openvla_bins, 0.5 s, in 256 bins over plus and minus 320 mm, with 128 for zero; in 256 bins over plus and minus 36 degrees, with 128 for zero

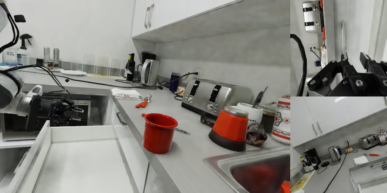R -301 84 658, 86 25 44, -35 92 16, 34. Camera 222, 16 -96 -23

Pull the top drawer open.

168 131 146 133 132 118 100
